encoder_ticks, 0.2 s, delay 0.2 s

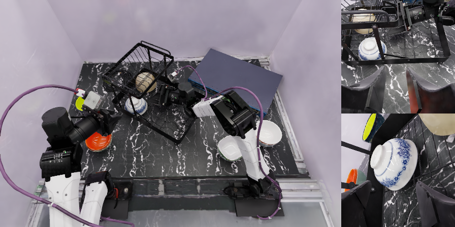R joints 36 134 77 46 -30 49, 411 130 80, 39 91 -17, 50 -36 -79, 67. L joints 10 33 49 -38 43 15, 209 232 285, 79 -54 -27, -56 -83 0, 31. Camera -126 25 850, 51 2 -86, 0 -100 -2
2457,3578,2928,2576,1704,2603,67,2166,2420,2609,1614,2539,2216,31

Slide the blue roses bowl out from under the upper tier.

2462,3575,2943,2580,1740,2659,67,2166,2420,2609,1614,2539,2216,30
